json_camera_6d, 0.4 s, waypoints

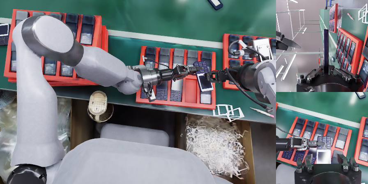R 269 -67 696, -15 -13 98, 97 -20 12, 64. L 252 -93 791, 98 -18 12, -7 28 96, 11. Camera 942, 0 -25 -97
{"right": {"position": [0.269, -0.067, 0.696], "rotation": [-0.175, -0.972, -0.158, 0.973, -0.195, 0.122], "gripper": 0.064}, "left": {"position": [0.252, -0.093, 0.791], "rotation": [0.210, 0.944, -0.256, -0.071, 0.276, 0.959], "gripper": 0.011}}

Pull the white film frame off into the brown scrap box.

{"right": {"position": [0.269, -0.051, 0.727], "rotation": [-0.175, -0.972, -0.158, 0.973, -0.195, 0.122], "gripper": 0.058}, "left": {"position": [0.252, -0.096, 0.790], "rotation": [0.218, 0.946, -0.241, -0.064, 0.260, 0.964], "gripper": 0.000}}
